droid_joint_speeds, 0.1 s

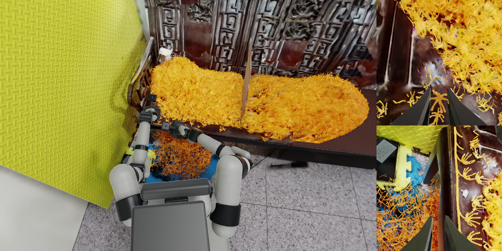R joints -22 24 -50 -91 -7 23 -25, 496 56 45, 39 61 -69, 92 -23 32, 13. L joints -12 1 -7 -88 -4 58 -10, 617 138 77, 63 -13 -76, -23 -97 -3, 18. Camera -135 -32 1227, 48 -2 -88, -7 -100 -2

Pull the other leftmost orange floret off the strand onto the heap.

[0.05, 0.45, -0.07, -0.49, 0.17, 0.09, 0.15, 0.84, -0.04, -0.19, -0.03, 0.12, -0.02, -0.17, 0.15, 1.00]
